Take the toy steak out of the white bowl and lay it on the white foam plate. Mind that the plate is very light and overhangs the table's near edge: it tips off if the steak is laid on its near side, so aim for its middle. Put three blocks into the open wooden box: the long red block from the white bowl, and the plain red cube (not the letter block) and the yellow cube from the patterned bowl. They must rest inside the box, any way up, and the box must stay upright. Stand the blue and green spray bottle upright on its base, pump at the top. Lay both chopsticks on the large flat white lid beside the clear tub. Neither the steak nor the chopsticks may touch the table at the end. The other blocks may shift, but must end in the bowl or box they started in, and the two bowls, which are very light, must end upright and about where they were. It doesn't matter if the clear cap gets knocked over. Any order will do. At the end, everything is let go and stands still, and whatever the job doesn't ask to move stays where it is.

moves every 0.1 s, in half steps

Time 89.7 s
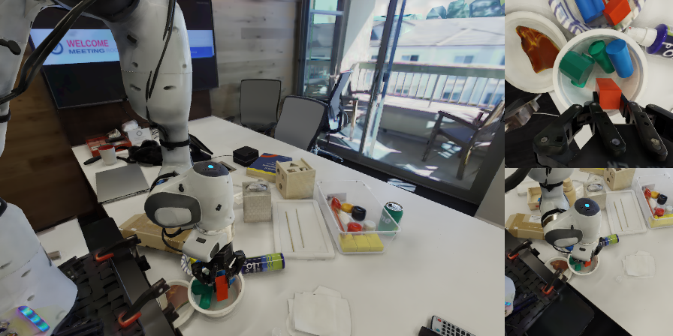C528 R476644357498600498594503535032e442477350

R441340563504488496490
R444376557506488494490
R433386568507478496490
R437408564506474497490
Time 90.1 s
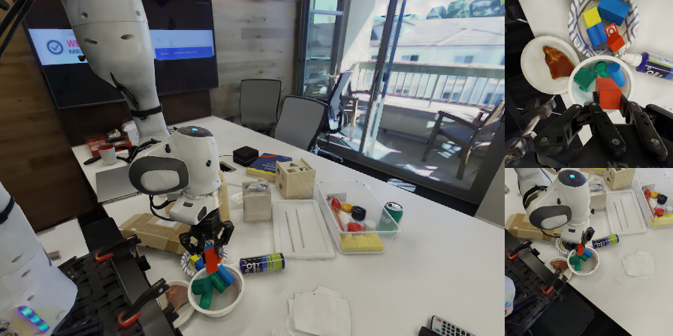C528 R468628366499600498590502543032e423464350

R443418567506472497490
R446424575506474497490
R461440557506480497490
R461446560507480496490
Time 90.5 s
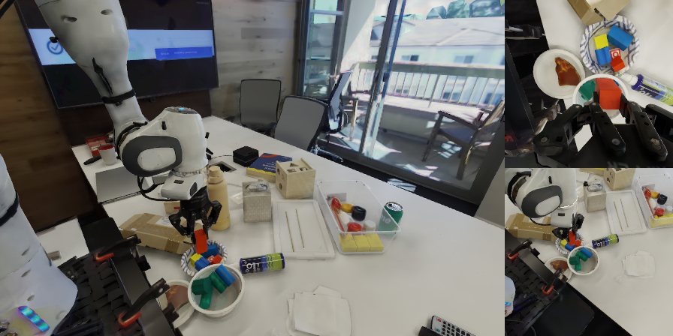C528 R461621375499600497584503554032e413459347

R461450565508478497490
R458450577507476499490
R467456563507482499490
R468458572507480499490
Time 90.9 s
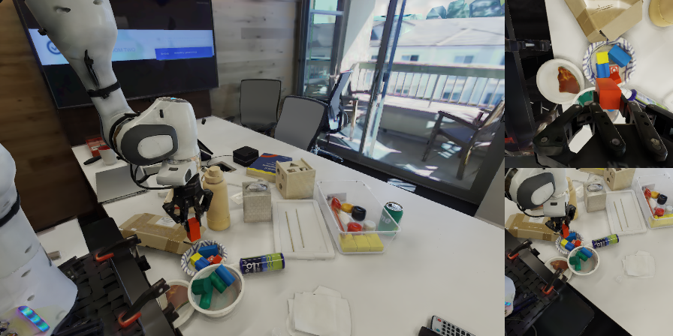C528 R455617384499600497578503563032e409457345

R468458581506478497490
R464458594506474497490
R472464577506480497490
R471466581506480497490
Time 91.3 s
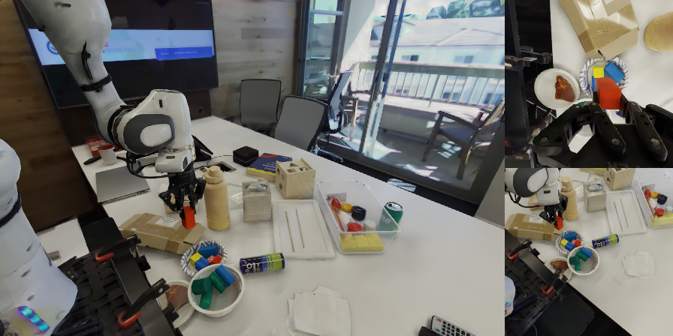C528 R449614394499600497571503571032e406457345

R471468584506478497490
R468468595506474497490
R477474578506478497490
R477478581504478499490
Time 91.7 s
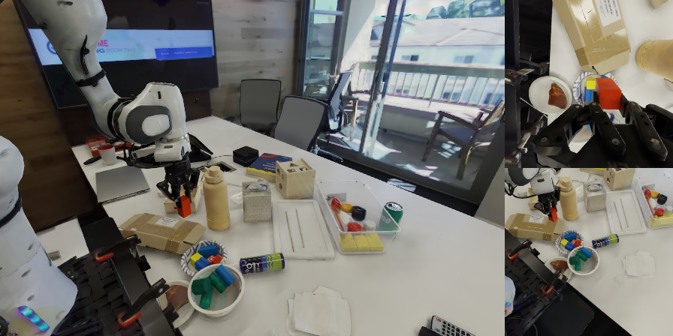C528 R444612404500600498563502578032e404457347

R475484585504476499490
R473488596504472499490
R478490582504476499490
R478494585504476499490
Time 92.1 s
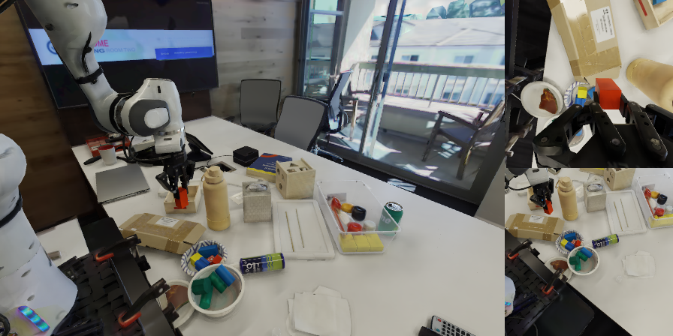C528 R440611414500600498554501584032e403458351

R477496589503474500490
R474496601503472500490
R478496585504476501490
R478500588504476501490
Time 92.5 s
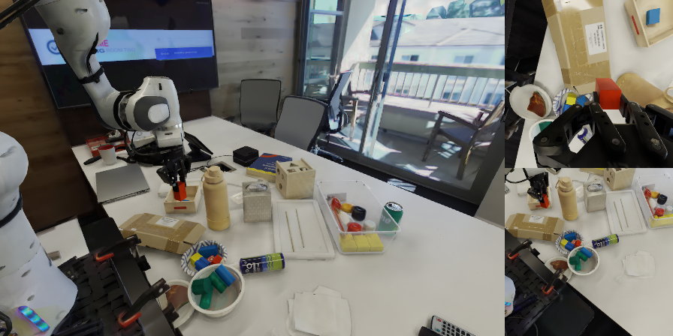C528 R436611425501600498544502590032e403460356

R477504592504474501490
R474504603504472501490
R478502588504478501490
R477506592504476501490
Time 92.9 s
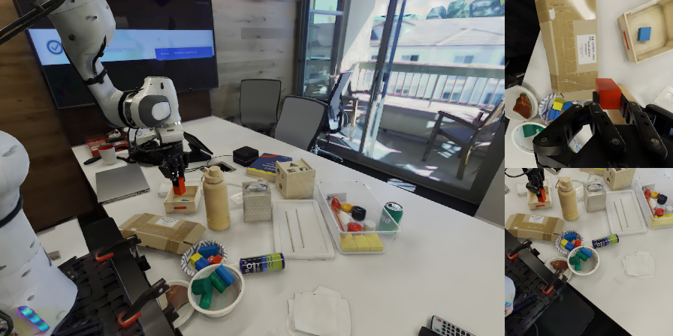C528 R432612436501600498534502594032e402463363

R477508595504474501490
R474510603504470501490
R480508586504476501490
R480512589504476501490
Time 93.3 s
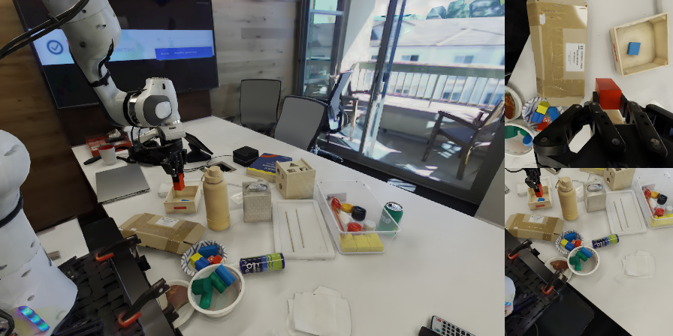C528 R429615447501600498524501597032e402467369

R481516594503474503490
R478520605503470503490
R484516588504476501490
R487522591504476501490
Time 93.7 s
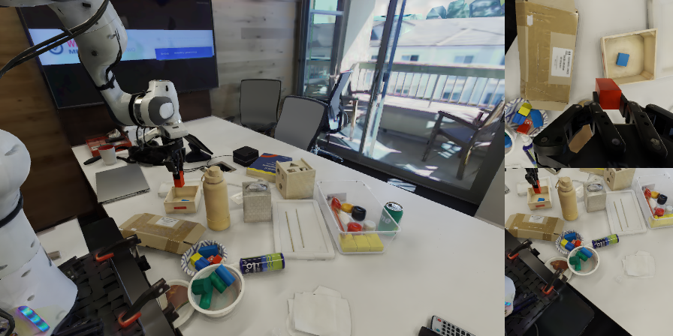C528 R426618457501600498513502599032e403473376

R487528593503472500490
R488530598503470500490
R489524588504476501490
R494528578504482501490
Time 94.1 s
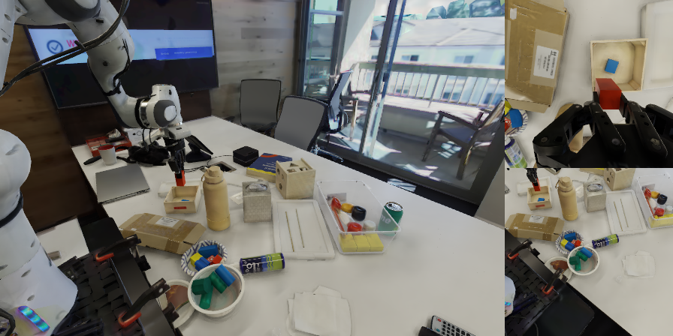C528 R424623467501600498503502600032e403479383

R498526568504486501490
R502524561504488501490
R499518555504490501490
R499514550504490501490
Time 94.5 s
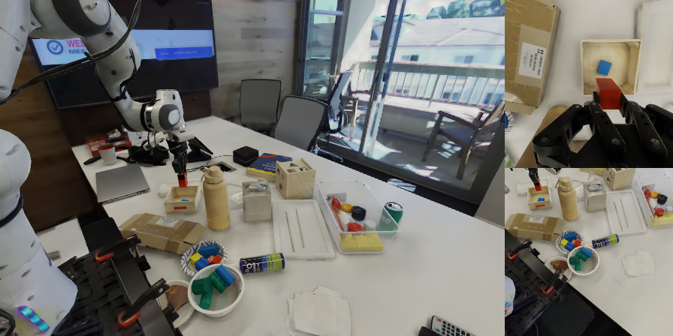C528 R425628473501600498500502600032e404485387

R498508545504492501490
R498506540504492501490
R496504538504492501490
R497504537504492501490
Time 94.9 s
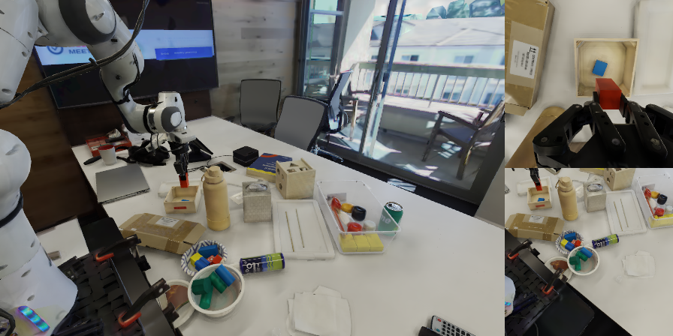C528 R425630476501600498498502600032e405488390

R496502535504492501490
R496500533504494501490
R496496527504494501490
R495492523504494501490
